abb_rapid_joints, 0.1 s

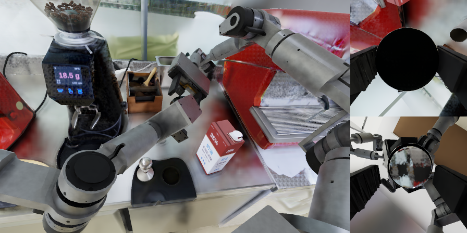R joints 22 59 -74 -49 -138 122 1, 492 -256 282, -76 65 -1, -53 -63 -56, 72. L joints -43 95 12 -97 -34 59 22, 457 -228 277, 51 -75 -42, 30 61 -73, 70. Base. Head -30 48. Camera 210 -26 574, 57 -42 -71, -48 -87 14
T_ROB_R: MoveAbsJ [21.9,59.5,-73.8,-48.8,-138.5,121.5,0.7], vmax, fine, tool0;
T_ROB_R: g_MoveTo 72.0;
T_ROB_L: MoveAbsJ [-43.0,94.7,11.7,-96.8,-34.0,58.8,21.6], vmax, fine, tool0;
T_ROB_L: g_MoveTo 69.6;
Set_base [0.0,0.0,0.0];
Set_head [-30.0,47.9];

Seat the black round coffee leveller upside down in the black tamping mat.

T_ROB_R: MoveAbsJ [20.0,59.4,-73.7,-44.9,-137.8,123.9,1.8], vmax, fine, tool0;
T_ROB_L: g_MoveTo 29.1;
Set_head [-29.9,48.0];
